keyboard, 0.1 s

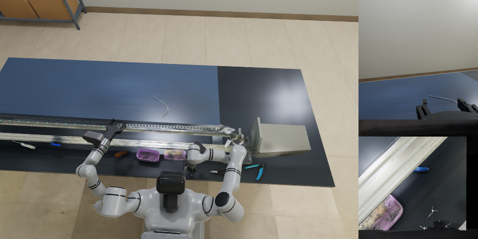R 73 1290 328, -1 100 0, 67 0 -74, 4. L -345 1056 540, 28 27 92, 96 -2 -29, 66. Camera 1325, 0 88 47, 100 0 0

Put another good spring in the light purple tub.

R> f1 x4
